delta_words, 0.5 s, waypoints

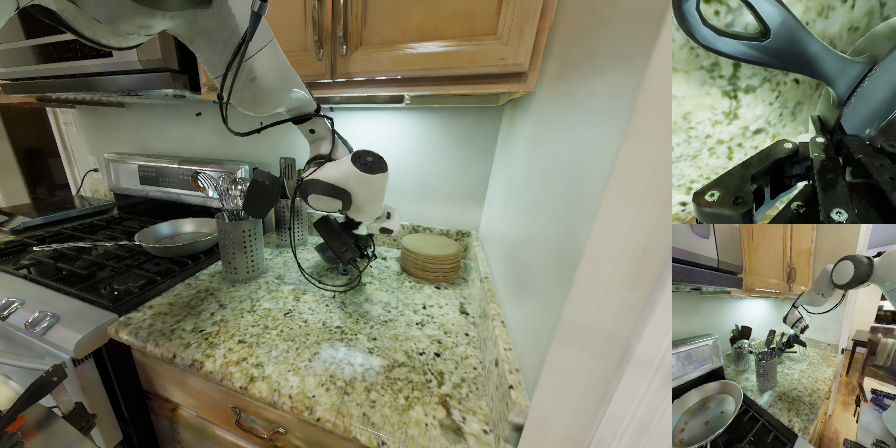R 64 345 691, 0 85 53, -54 -45 71, 7. Camera 404, 1 33 94, 100 -2 0

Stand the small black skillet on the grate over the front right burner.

R left 118 up 14 near 171 tipaway 2 ccw 29 tipleft 3 close 7
